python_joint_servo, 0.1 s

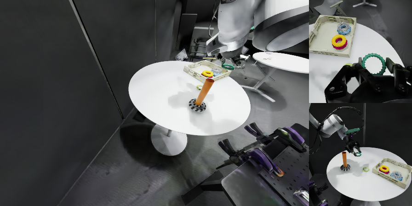R joints 17 10 -7 -126 -52 122 -55, 551 -57 226, 10 -69 -71, -99 -17 2, 62. Camera 278 509 437, 63 -29 -72, -42 -91 1
arm.servo_j([0.298, 0.182, -0.130, -2.193, -0.911, 2.129, -0.962])
arm.gripper.move(0.062)

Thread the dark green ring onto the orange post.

arm.servo_j([0.347, 0.151, -0.087, -2.188, -0.873, 2.047, -0.917])
arm.gripper.move(0.023)
